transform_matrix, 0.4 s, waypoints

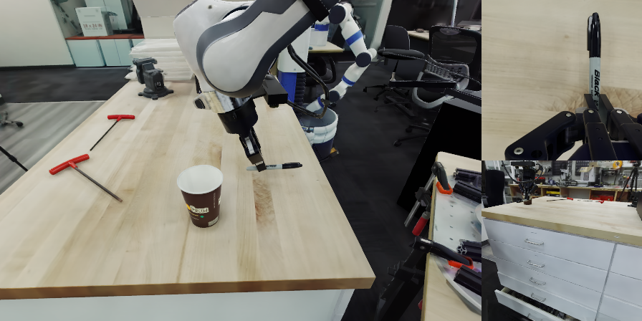R 511 197 66, -29 -24 -93, -65 76 0, 10. Camera 270 623 408, 47 -68 -56, -82 -57 -1
matrix: -0.707 -0.647 -0.287 0.511 -0.600 0.763 -0.240 0.197 0.374 0.002 -0.927 0.066; gripper: 0.010

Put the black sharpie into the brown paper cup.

matrix: -0.601 -0.794 -0.092 0.521 -0.799 0.599 0.052 0.238 0.014 0.105 -0.994 0.137; gripper: 0.000
